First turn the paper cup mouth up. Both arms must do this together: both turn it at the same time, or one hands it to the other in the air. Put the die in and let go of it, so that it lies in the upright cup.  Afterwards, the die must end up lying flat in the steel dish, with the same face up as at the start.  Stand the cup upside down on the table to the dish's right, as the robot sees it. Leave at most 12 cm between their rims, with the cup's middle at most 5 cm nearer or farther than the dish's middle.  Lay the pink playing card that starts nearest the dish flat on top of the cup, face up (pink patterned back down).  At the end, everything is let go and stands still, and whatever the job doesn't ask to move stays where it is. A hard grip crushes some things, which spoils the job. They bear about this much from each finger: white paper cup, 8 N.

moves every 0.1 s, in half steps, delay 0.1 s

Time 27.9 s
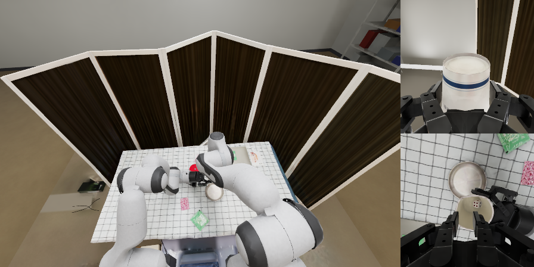C547 R517729377500600500403500476022e546623270 L513750379596477487512494599064e430663329

R569504482500494500500 L506522508531510510500
R569502484500494500500 L505524510535510512500
R569500486500494500500 L505526510535510512500
R569500486500494500500 L504526508535510512500
R567500484500494500500 L504526508535510512500
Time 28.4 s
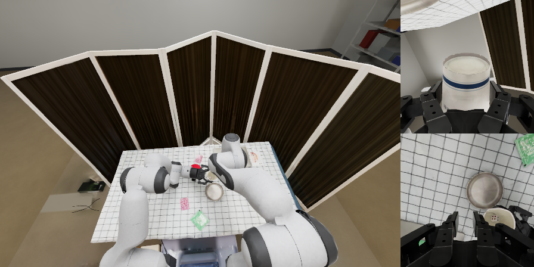C547 R533730374500600499404499471022e548623264 L514755381597492475521468592064e433663330

R567500484502494498500 L505524510535510512500
R567502486502494498500 L506522508535510512500
R569502486500494500500 L504524506535510514500
R561500487500494500500 L504524506533510514500
R553500489 L504524508533510512500
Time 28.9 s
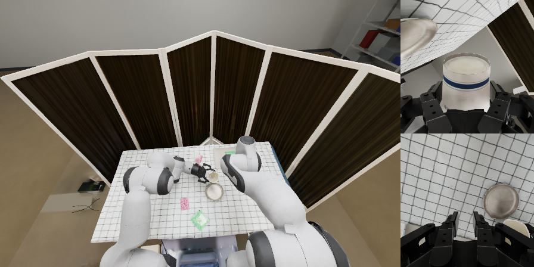C547 R553731370500600500406500466022e551622259 L515762384593515467536442573064e437662328

R531500490500496500500 L505524510535510512500
R520500495 L504524508535510512500
R508498498 L504522506535510512500
L504522508535510512500
L504524508535510512500
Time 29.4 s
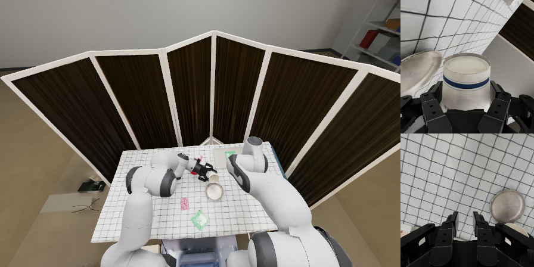C547 R558731369500600500407500464022e552622258 L516767386588535467547427549064e441660326

L504522506535510512500
L502524506535508512500
L502524506535508512500
L502524502535506510500
L504522496536506508500
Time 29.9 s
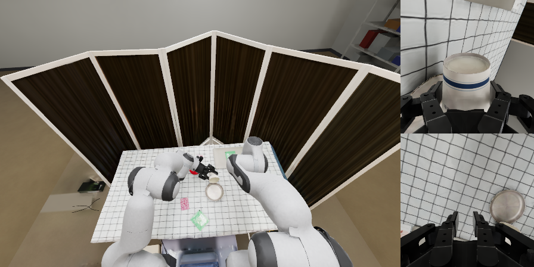C547 R558730369500600500407500464022e552622258 L517773389580554475559421519064e445656322

L503522490538502506500
L503522488538500504500
L501520486538498502500
L501516488536500500500
L501508490532500500500
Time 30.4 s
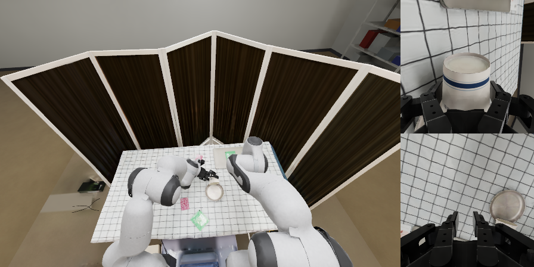C547 R558730369500600500407500464022e552622258 L517779386577564496563423488064e448650316

L503504490528500502500
L503500490526498502500
L503498490522498501500
L500496492522500501500
L500496494522500501500
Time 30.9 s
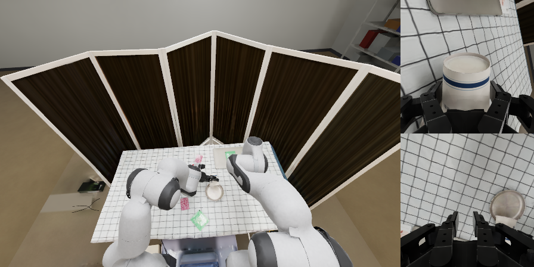C547 R558730369500600500407500464022e552622258 L517780384576564510564428473064e448647313

L502496492522500501500
L503498488522500501500
L503494490528500502500
L501490488534500502500
L503482484536498502500
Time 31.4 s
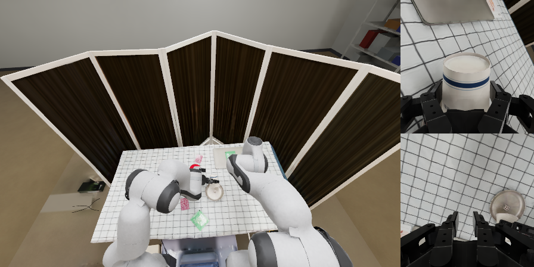C547 R558730369500600500407500464022e552622258 L517778383575561523565437456064e449645310

L501476484538498502500
L509474486536504500500
L517478487534510498500
L531490490528518494500
L541498490525524491500
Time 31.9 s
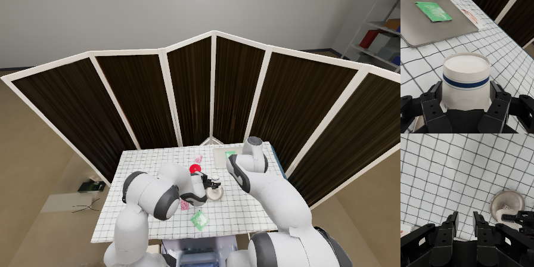C547 R558730369500600500407500464022e552622258 L522772378578550537560456433064e450642306

L551506491521530491500
L554508493520530493500
L556508493520532493500
L557508491519532491500
L554510493519532491500
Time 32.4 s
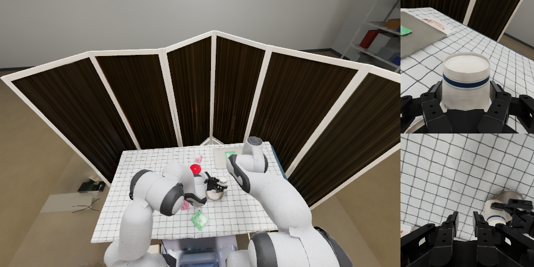C547 R558730369500600500407500464022e552622258 L536773375590538521534467412064e454648311

L552510493519532491500
L555508491518532493500
L555508491520534493500
L556510493521534491500
L554510493519532491500
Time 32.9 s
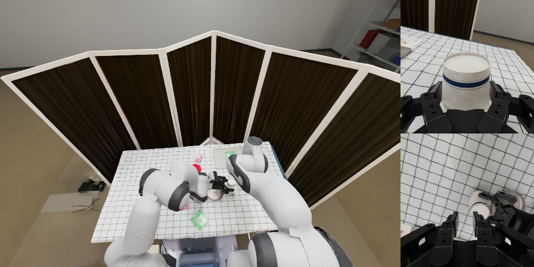C547 R558730369500600500407500464022e552622258 L551775372596529498503483402064e458657317

L530508498510518495500
L524508495508514496500
L526508494510518497500
L530510496510518497500
L522516501508512496500
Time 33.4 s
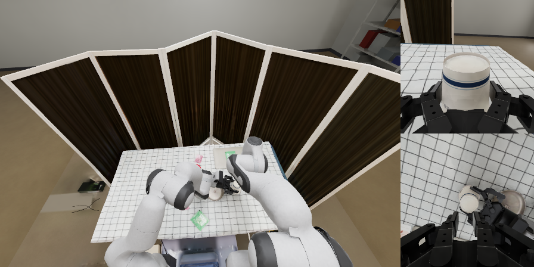C547 R558730369500600500407500464022e552622258 L559777370595526484486493401064e462664320

L510514497504508498500
L508516498504506498500
L508510500
L504512500
L500514498
